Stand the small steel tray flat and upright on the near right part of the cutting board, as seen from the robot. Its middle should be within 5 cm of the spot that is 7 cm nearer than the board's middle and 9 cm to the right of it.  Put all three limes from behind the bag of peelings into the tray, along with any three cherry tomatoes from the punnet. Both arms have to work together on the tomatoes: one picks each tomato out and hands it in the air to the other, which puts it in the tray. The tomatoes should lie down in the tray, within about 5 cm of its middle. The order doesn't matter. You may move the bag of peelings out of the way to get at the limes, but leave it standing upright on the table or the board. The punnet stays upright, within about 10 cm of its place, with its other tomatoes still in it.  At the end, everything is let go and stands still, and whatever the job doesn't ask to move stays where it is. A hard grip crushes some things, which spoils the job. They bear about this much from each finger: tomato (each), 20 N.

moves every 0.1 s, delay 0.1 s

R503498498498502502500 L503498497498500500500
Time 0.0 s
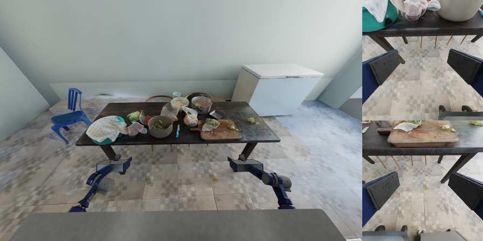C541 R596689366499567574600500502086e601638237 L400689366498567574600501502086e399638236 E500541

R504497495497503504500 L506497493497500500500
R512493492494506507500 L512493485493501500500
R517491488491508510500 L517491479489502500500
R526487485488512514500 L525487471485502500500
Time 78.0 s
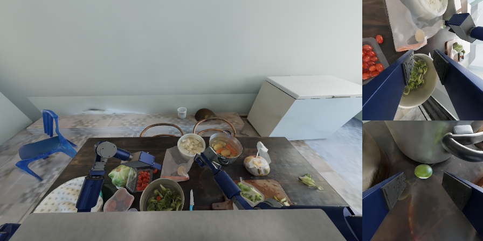C540 R557697364540580545581492442063e567624272 L468659334559579515580444480033e421632260 E500541

R502504502
R504507505
R508513508
R510518510
R511520511
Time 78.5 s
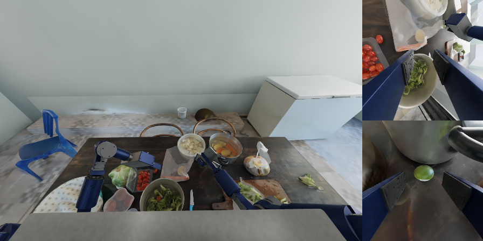C540 R559701366540580545581492441063e567623274 L468659334559579515580444480033e421632260 E500541

R511520512
R509516510
R506511507
R503505504
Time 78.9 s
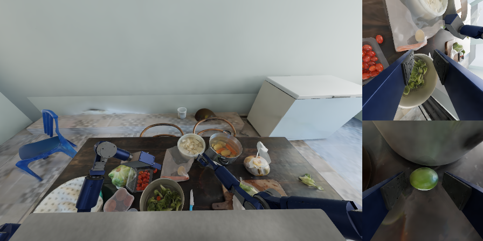C540 R563709371540580545581492441063e568620280 L468659334559579515580444480033e421632260 E500541

R502502502
R499497499500500500470
R497493497500500500470
R490481490500500500484
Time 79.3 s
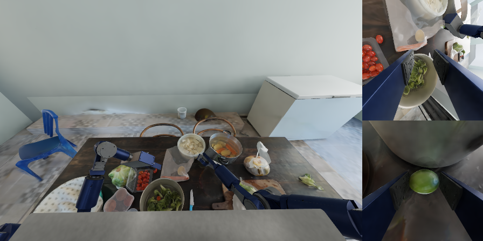C540 R563708371540580545580493441049e568620280 L468659334559579515580444480033e421632260 E500541

R485471482500500500485
R482461475499500501485
R481454470
R495460466498503504490
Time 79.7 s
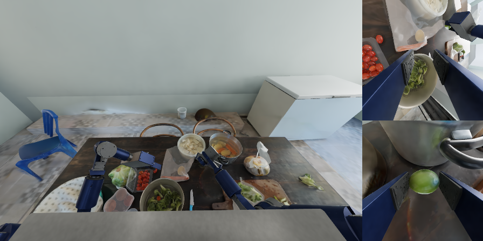C540 R558694363540580544580492441049e568624271 L468659334559579515580444480033e421632260 E500541

R510468463497505506490
R530479459495507507490
R543486457494508509490
R552490456494509509490
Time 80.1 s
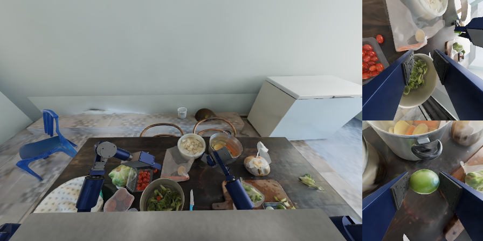C540 R564682348535586537576496436049e572630259 L468659334559579515580444480033e421632260 E500541

R553491456494509509490
R552491456493509510490
R552491456493509510490
R548494453494509509490
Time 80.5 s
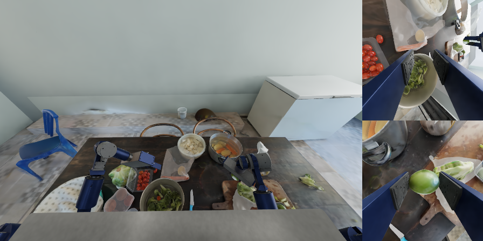C540 R589677327525594522566500425049e585635248 L468659334559579515580444480033e421632260 E500541

R545496450494509509490
R540500445493509510490
R536503442494509510490
R533505441494508509490
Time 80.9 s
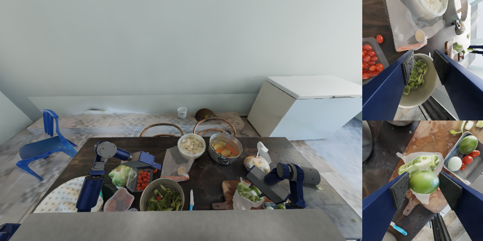C540 R605677308514598512557502418049e593637239 L468659334559579515580444480033e421632260 E500541

R532505441493508509490
R526505451494507508490
R521504461496506506490
R512502476498504504490
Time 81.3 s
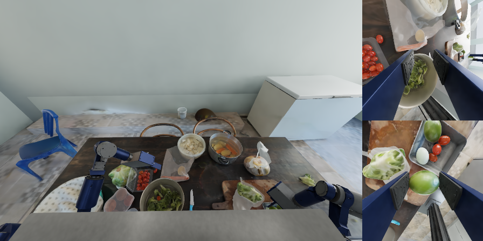C540 R618679285502600502547501412049e598637226 L468659334559579515580444480033e421632260 E500541

R506501488499502502490
R502500496
hold
hold
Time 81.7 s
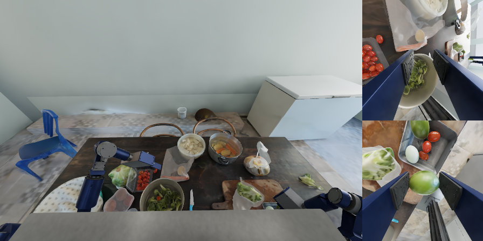C540 R620679282500600501545501411049e599636223 L468659334559579515580444480033e421632260 E500541

hold
R504504498
R507509496
R512518493
R516526490
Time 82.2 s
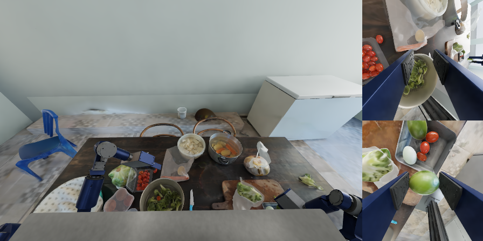C540 R623683280500600501545501411049e599636220 L468659334559579515580444480033e421632260 E500541

R515531490
R512533492
R506527496
R501522498
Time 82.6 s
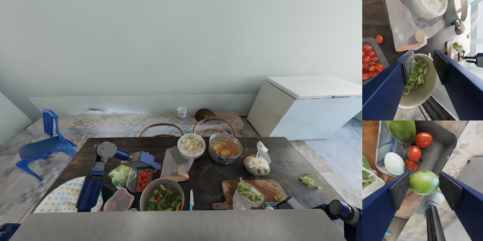C540 R628694278501600501545501411049e598634215 L468659334559579515580444480033e421632260 E500541

R500514499
R500508499
R500503500
R499501500
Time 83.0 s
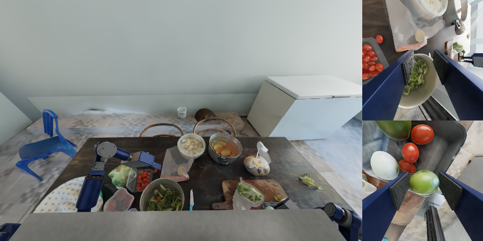C540 R629700277500600501545501411049e597634214 L468659334559579515580444480033e421632260 E500541

R500496500499500500514
R500492500499500500509
R501477501
R501464503
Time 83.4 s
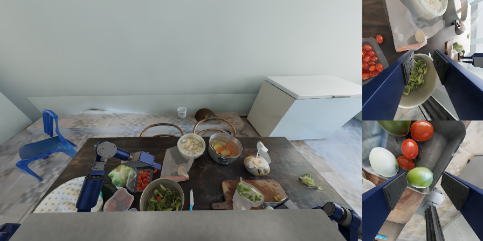C540 R628697277500600499546499411059e598634215 L468659334559579515580444480033e421632260 E500541

R506455513
R509451522e535503534
R512459528e536500537
R513470528
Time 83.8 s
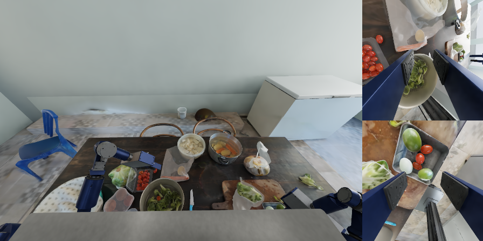C540 R631677284500600499545499411058e608635226 L468659334559579515580444480033e421632260 E500541

R509483520
R505491511
R502497504
R501499502
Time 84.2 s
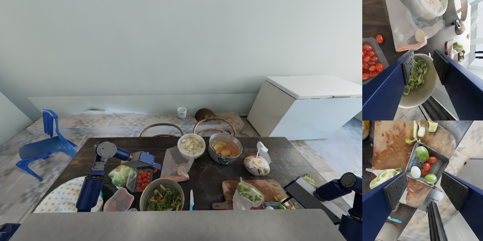C540 R633672290500600500545500411058e615635235 L468659334559579515580444480033e421632260 E500541

hold
hold
hold
hold
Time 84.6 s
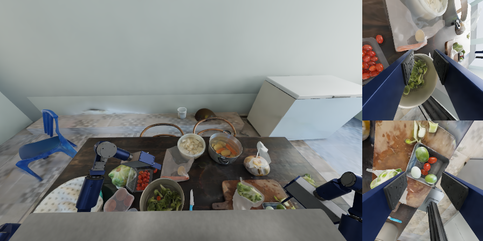C540 R633672290500600500545500411058e615635235 L468659334559579515580444480033e421632260 E500541

hold
hold
hold
hold
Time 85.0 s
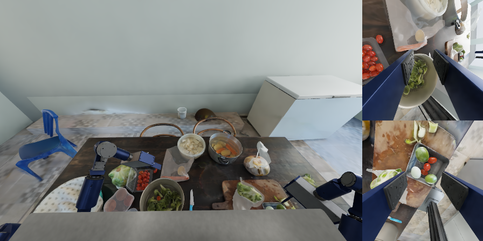C540 R633672290500600500545500411058e615635235 L468659334559579515580444480033e421632260 E500541

hold
hold
hold
hold
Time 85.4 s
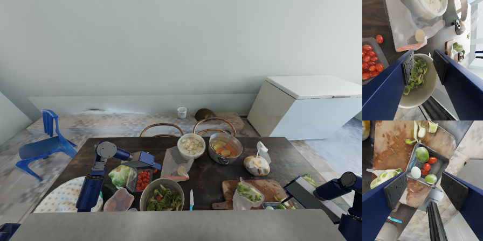C540 R633672290500600500545500411058e615635235 L468659334559579515580444480033e421632260 E500541

done
